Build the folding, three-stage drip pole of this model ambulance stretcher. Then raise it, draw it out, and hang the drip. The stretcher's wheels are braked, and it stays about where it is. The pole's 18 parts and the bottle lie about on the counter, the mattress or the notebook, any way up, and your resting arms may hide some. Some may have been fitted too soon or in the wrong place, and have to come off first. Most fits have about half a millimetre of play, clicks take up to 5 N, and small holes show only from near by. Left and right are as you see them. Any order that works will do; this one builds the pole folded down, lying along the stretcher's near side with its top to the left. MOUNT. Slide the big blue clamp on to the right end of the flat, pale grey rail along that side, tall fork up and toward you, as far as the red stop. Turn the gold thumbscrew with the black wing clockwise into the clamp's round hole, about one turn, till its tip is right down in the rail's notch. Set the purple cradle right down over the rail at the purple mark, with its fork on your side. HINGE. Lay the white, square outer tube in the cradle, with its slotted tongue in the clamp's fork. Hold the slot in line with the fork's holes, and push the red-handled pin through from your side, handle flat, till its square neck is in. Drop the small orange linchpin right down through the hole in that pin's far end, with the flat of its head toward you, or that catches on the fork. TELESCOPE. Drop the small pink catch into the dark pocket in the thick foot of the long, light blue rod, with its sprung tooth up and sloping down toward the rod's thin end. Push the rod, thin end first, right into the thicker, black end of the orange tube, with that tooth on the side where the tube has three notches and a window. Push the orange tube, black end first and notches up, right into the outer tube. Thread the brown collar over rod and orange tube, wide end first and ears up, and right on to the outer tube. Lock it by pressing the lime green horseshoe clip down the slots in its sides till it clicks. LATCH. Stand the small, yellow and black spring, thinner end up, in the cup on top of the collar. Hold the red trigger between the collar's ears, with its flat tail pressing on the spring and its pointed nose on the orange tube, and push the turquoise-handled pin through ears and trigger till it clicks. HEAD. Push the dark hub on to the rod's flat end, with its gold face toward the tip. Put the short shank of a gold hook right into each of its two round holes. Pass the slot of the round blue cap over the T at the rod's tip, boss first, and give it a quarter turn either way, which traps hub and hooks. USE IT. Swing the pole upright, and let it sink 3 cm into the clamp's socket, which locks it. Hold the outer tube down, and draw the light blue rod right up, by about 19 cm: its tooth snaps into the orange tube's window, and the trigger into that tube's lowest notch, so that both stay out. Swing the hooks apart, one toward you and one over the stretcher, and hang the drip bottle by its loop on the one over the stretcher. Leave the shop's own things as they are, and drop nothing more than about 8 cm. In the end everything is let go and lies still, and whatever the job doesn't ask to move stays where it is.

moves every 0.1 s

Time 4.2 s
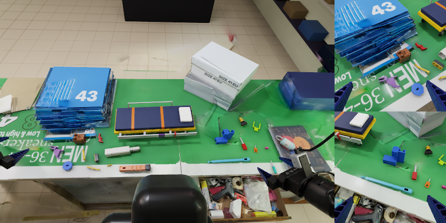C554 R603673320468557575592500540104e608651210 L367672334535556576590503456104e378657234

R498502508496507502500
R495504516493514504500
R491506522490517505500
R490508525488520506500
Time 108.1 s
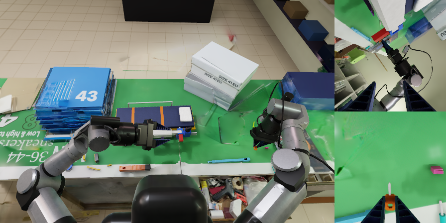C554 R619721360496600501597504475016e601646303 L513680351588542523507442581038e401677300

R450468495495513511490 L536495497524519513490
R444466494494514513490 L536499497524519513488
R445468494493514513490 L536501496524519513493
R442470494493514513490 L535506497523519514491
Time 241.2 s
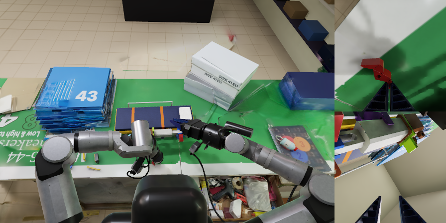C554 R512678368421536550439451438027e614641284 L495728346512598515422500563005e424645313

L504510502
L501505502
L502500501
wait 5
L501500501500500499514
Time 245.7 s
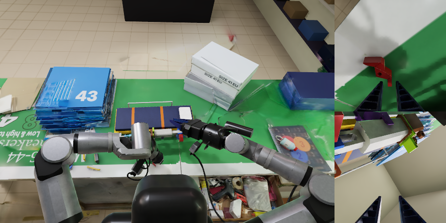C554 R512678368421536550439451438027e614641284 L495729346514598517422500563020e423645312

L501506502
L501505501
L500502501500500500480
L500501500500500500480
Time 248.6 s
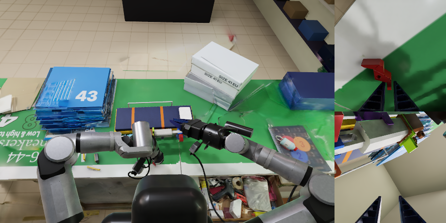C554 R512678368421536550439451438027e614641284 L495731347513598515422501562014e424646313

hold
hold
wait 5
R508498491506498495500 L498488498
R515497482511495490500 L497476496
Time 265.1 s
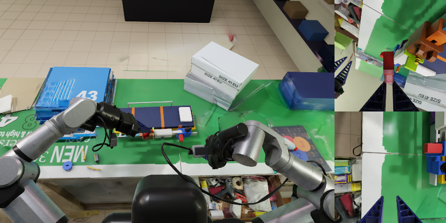C554 R548692334468591525497472596020e616643279 L489680355573569505465531588011e399642297

R565520497492531500500 L497503516521519511490
R566521497491531499500 L497505515520518511490
R567523496490531499505 L498505512516515509490
R566522497491531499505e486468472 L499505510513511507490
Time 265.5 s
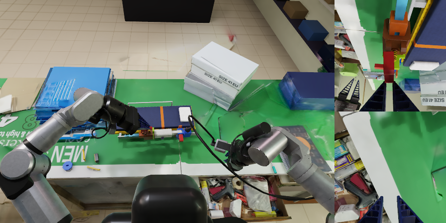C554 R574700333479594526539483591023e616630260 L488683361563577508485502599011e405642302

R566522496491532499500e487475484 L499508506508506504490
R567522496491532499500 L500512503503503501490
R566522496491531500500 L500509500
R566520497491531500500 L500504499
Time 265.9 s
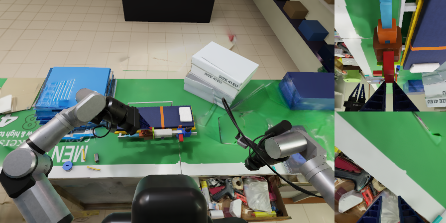C554 R601708332491597521575493566024e614625258 L488686362562578509490497599011e406643302

R566520496491531500500
R566521496491531500500e507515517 Le500506502
R561520497492529500500 Le499506502
R556517498493526499500
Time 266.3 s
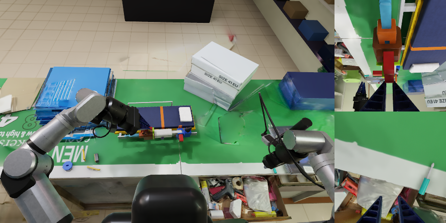C554 R627716331498599511595499530024e617633264 L488686362562578509490497599011e405644303

R545514499495521500500
R537511500496518500500
R527508500497514500500
R517505502499510501500
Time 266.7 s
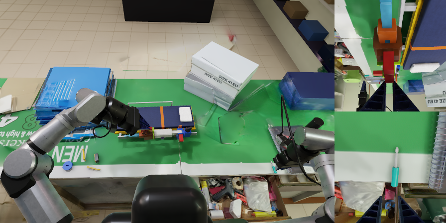C554 R641720330500600505600500507024e621646270 L488686362562578509490497599011e405644303

R509501501500505500500
R503500501
hold
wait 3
R500505501499501500500
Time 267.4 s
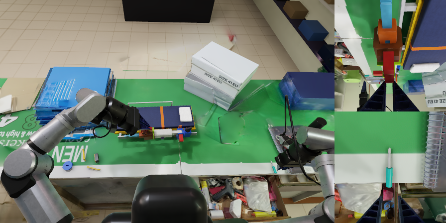C554 R642721330500600504600499504024e621648271 L488686362562578509490497599011e405644303

R499508501
R498509501499501501500
R500508500
R500509500499502500500
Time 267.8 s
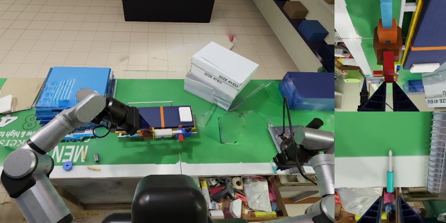C554 R642724331500600503600500503024e621650272 L488686362562578509490497599011e405644303

R500507500
R499507500
R500506500
R500506500
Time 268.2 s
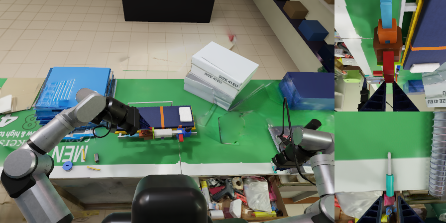C554 R642726331500600503600500502024e621651272 L488686362562578509490497599011e405644303

R500506500
R500505500
R500505499
R500506499
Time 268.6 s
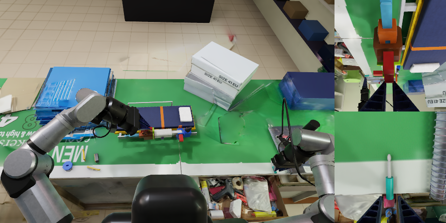C554 R642727331500600503600500502024e621652272 L488686362562578509490497599011e405644303

R500506499
R499506500
R500506499499501500500
R500507499
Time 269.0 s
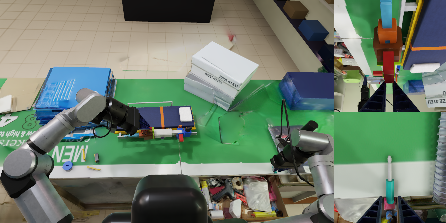C554 R642730331500600503600500501024e621653273 L488686362562578509490497599011e405644303

R500506499
R500503500500500500476
R500502499500500500476
R500501499500500500488
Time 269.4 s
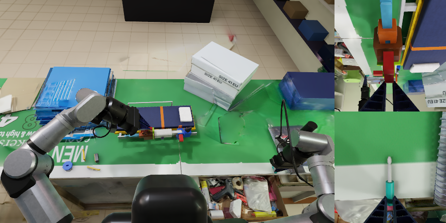C554 R642730331500600503600500501010e621654273 L488686362562578509490497599011e405644303

R500501499500500500491
R500501499500500500491
R500501499500500500491
hold
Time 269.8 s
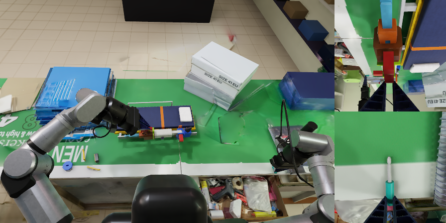C554 R642730331500600503600500501010e621653272 L488686362562578509490497599011e405644303

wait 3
R499490499
R498479499
R486476498501500502491
R473480496501500504491
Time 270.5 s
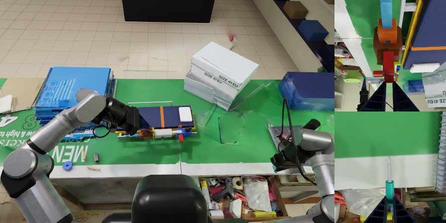C554 R639725330498600503600502500010e621650271 L488686362562578509490497599011e405644303

R457482490500499506491
R444481488501498508491
R439481488501498508491
R439484486500498508491
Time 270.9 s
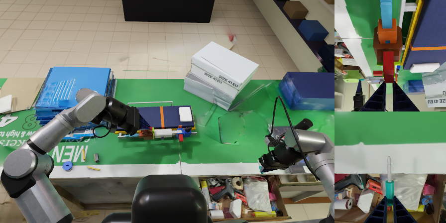C554 R615717325485599504599515501010e617632265 L488686362562578509490497599011e405644303

R437484489500498508491
R437482492500499508491e486474493
R435483495501498509491e488480496
R436484496501498508491
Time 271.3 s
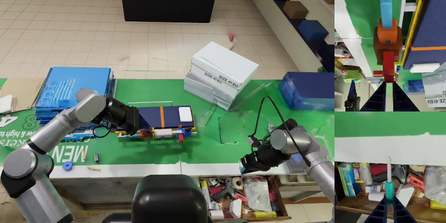C554 R588710322473596504596527502010e612624262 L488686362562578509490497599011e405644303

R434485498501498509491
R434484501502498509491
R440486502501498508491
R446488503501497508491
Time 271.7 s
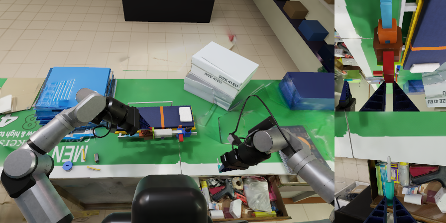C554 R566705322463593504593537502010e613625264 L488686362562578509490497599011e405644303

R443488505502498508491e492493517
R439488506501499509491e481479519
R437489507501498508491
R436491510501498508491
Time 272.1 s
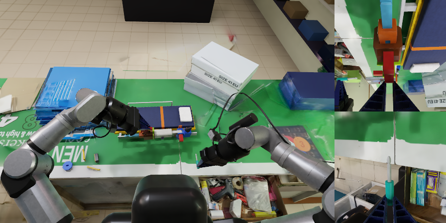C554 R541700325451587505587549504010e607619272 L488686362562578509490497599011e405644303

R436491511501498508491
R436492513501498508491
R436492516501498509491e476499535
R436492517501498509491e478506537
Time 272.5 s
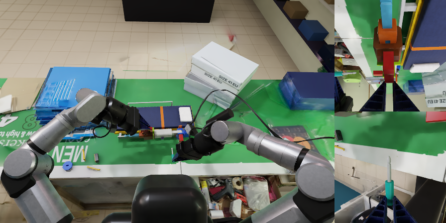C554 R515697330441580504580559507010e595614284 L488686362562578509490497599011e405644303

R439492518501499509491
R442493518501499508491
R453495517501499506491
R461495515501499505491e485515525
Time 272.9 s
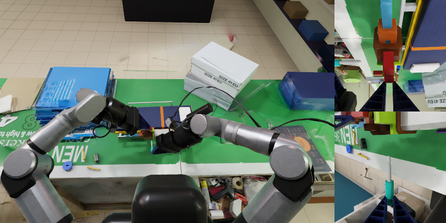C554 R491695337432573504573568507010e584617298 L488686362562578509490497599011e405644303

R475496515501499504491e494517520
R485496515
R494498510
R497498503
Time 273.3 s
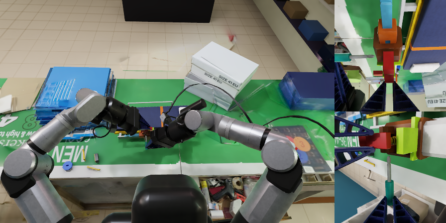C554 R486694342430571504571570508010e582621303 L488686362562578509490497599011e405644303

R498499499
R498499499
R498499499
R498498499
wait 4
L498501500499500503490
L495502499499501505490
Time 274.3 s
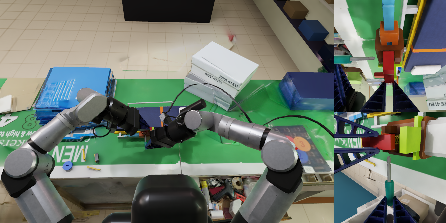C554 R485694342430571504571570508010e582621303 L488686361560579508490498600011e406644303

L497500501500501503490
L498500501
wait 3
L500502501
L502503502499500499490
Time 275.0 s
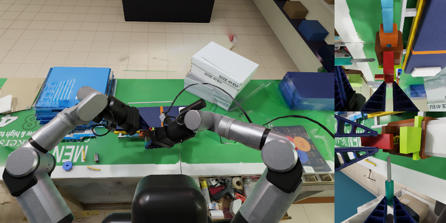C554 R485693342430571504571570508010e582621303 L487687361559580507491498600011e407643304

L502502501
hold
L500502501
L500505501
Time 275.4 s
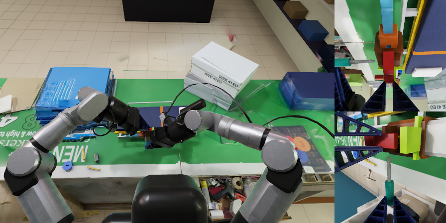C554 R485693342430571504571570508010e582621303 L488688362560580507491498600011e407644304

L500505500
L500505500
L500505500
L500505501
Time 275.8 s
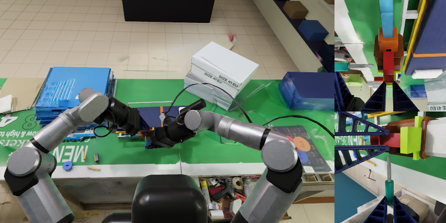C554 R485693342430571504571570509010e582621303 L488689362560580507491498600011e407645304

L499505500
L499504500
L499503500
hold
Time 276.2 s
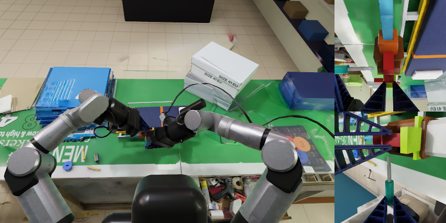C554 R485693342430571504571570509010e582621303 L488690362560580507491498600011e407645304

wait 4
L501500500
L501499500501499499490
hold
hold
hold
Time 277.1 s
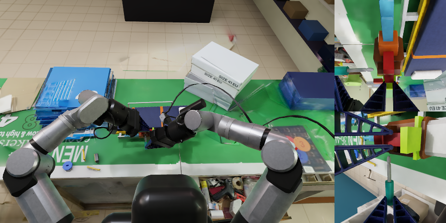C554 R485693342430571504571570509010e582621303 L488690362560579508490498600011e406645303

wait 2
R500500502
R500499503
R500499503
Re503505502
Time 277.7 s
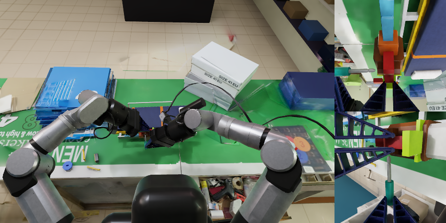C554 R485693343430571504571570509010e582621303 L488690362560579508490498599011e406645303

R500501502e504508504
R501500504
R501500506
R501500505
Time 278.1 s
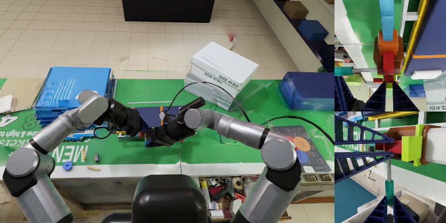C554 R485693344430571504571570509010e582623304 L488690362560579508490498599011e406645303

R500500504e504509504
R500500504e504510505
R500499504
R500500505
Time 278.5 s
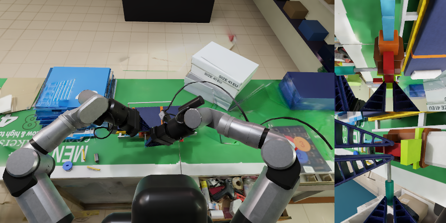C554 R485693345430571504571570509010e583625306 L488690362560579508490497599011e406645303

R500500507
R500500505
R500500504
R500500505e502507504
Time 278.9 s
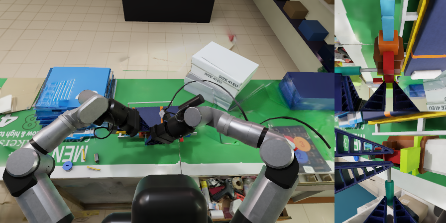C554 R485693347430571504571570509010e583626306 L488690362560579508490497599011e406645303

R500500504e502507504
R500500503
R500500502
R500500502
R500499503
R501499503
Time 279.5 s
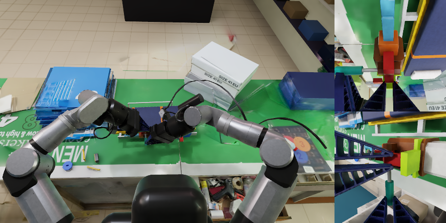C554 R485693347430571504571570509010e583627307 L488690362560579508490498599011e406645303

R500500502
hold
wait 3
R500500501
R500500503
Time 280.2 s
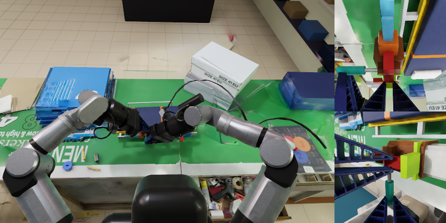C554 R485693348430571504571570508010e583628307 L488690362560579508490498599011e406645303

R500500505
R500500504
R500500503
R500500504
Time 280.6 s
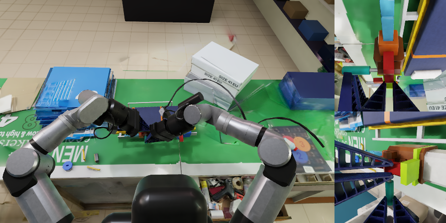C554 R485693350430571504571570509010e582628308 L488690362560579508490498599011e406645303

R500500505
R500500504
R500500504
R500500504
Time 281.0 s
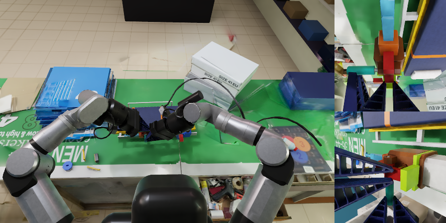C554 R484693351430571504571570509010e581629309 L488690362560579508490498599011e406645303

R500500505
R500500504
R500500502
Re502505502
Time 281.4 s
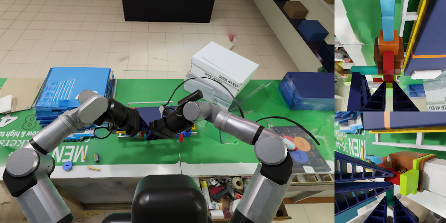C554 R484693352430571504571570509010e581629309 L488690362560579508490498599011e406645303

Re502504502
hold
hold
hold
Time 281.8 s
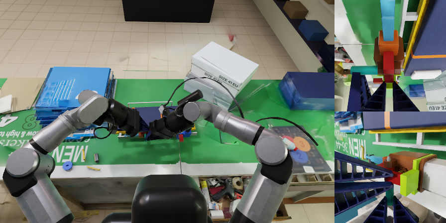C554 R484693352430571504571570509010e581630310 L488690362560579508490498599011e406645303

hold
R500500500500500500514 L500500500500500500514
R500500500500500500508 L500500500500500500506
R500500500500500500505
hold
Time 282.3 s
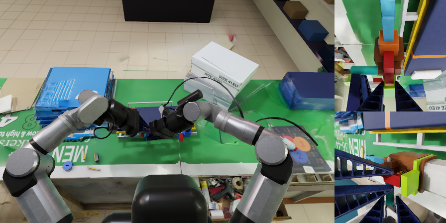C554 R484693352430571504571570509018e581630309 L488690362560579508490498599017e406645303

hold
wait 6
R508492500 L493490499
R515485499 L485480498
R515483500 L477477499501498501500
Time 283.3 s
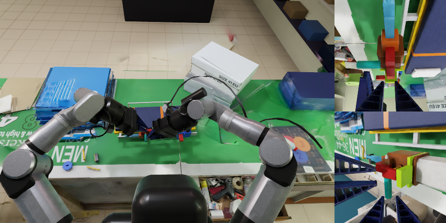C554 R488691352430571504571570508018e583629308 L485687361560580507491498600017e405644302

R512485499 L473481498501497502500
R506492499 L459490492500495505500
R501496500 L448497487499494508500
L442509484498494509514
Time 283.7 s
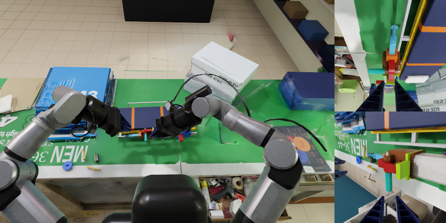C554 R491687352430571504571570508018e585628306 L466683357552585511483498599019e397640293

L443518483498495509514
L443527483497495509518
L446531482497495509511
L449537483497496509516
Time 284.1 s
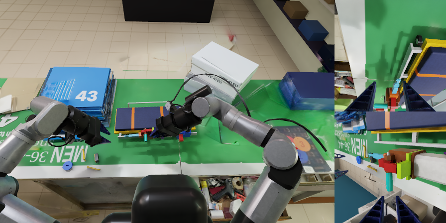C554 R491687352430571504571570508018e585628306 L443694350540591511476498597041e389641282

L452541483497496509511
L458544485496496509514
L463544487496496509509
L473540490497497508505
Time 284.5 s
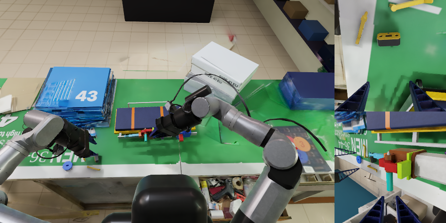C554 R491687352430571504571570509018e585628306 L426711345527596509471499596057e385642276

L480536492497498507500
L488527495497498505500
L492521497498498503500
L497510499
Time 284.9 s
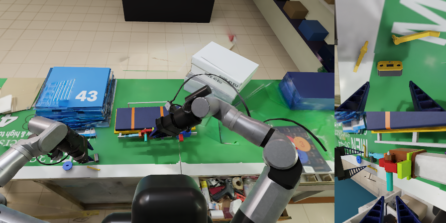C554 R491687352430571504571570509018e585628306 L421720343521598507469500595057e384644276

L499504499
hold
hold
L502508502
L503514502500501501500
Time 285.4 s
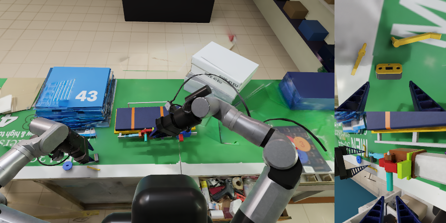C554 R491687352430571504571570509018e585628306 L421723343520598507469500595057e384645277

L503516501
L503512501
L501507501
L501506500
